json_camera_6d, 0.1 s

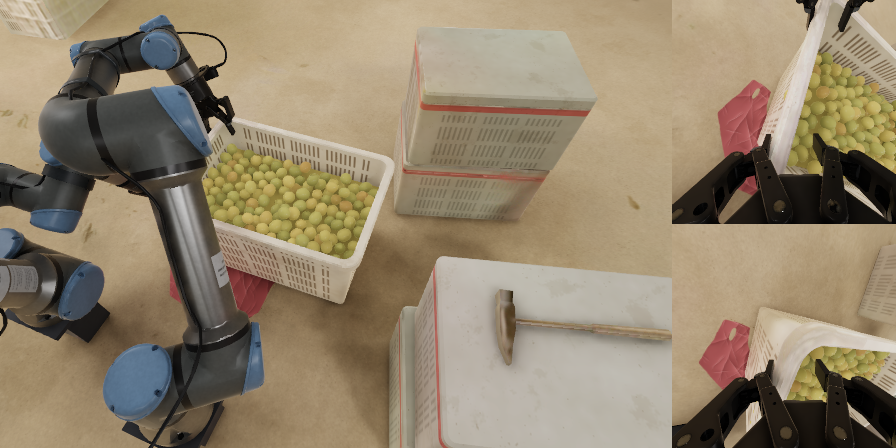R -321 -254 1149, 38 73 57, 92 -23 -32, 57. L -399 -84 1023, 36 19 91, 92 -23 -32, 57. Camera 1073, 0 -57 -82
{"right": {"position": [-0.321, -0.254, 1.149], "rotation": [0.102, -0.648, 0.755, 0.919, -0.229, -0.321], "gripper": 0.057}, "left": {"position": [-0.399, -0.084, 1.023], "rotation": [-0.147, -0.954, 0.261, 0.920, -0.229, -0.319], "gripper": 0.057}}

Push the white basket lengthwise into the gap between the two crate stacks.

{"right": {"position": [-0.312, -0.256, 1.142], "rotation": [0.106, -0.648, 0.754, 0.916, -0.230, -0.327], "gripper": 0.056}, "left": {"position": [-0.395, -0.087, 1.019], "rotation": [-0.145, -0.955, 0.258, 0.915, -0.229, -0.331], "gripper": 0.056}}
